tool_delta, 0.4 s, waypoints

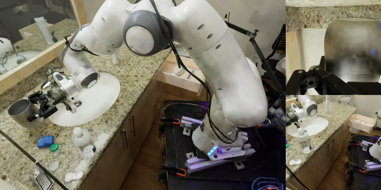R -472 506 371, -68 1 -73, 73 0 -68, 85. Camera 608, 0 73 68, 100 0 0

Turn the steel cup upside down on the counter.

R499499501500499502460
